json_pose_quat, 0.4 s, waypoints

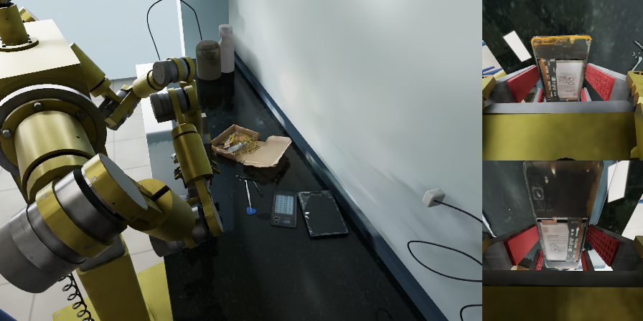R 337 21 60, 7 20 -98, -94 34 0, 70. L 353 63 62, -8 -19 -98, 94 -34 -1, 70. Camera 18 -757 794, 42 67 -61, 85 -53 0
{"right": {"position": [0.337, 0.021, 0.060], "rotation": [0.087, -0.570, 0.815, 0.061], "gripper": 0.070}, "left": {"position": [0.353, 0.063, 0.062], "rotation": [0.054, 0.814, 0.572, -0.087], "gripper": 0.070}}

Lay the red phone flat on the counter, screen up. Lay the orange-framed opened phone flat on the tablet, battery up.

{"right": {"position": [0.337, 0.020, 0.060], "rotation": [0.087, -0.573, 0.812, 0.062], "gripper": 0.063}, "left": {"position": [0.352, 0.063, 0.062], "rotation": [0.055, 0.815, 0.570, -0.088], "gripper": 0.083}}
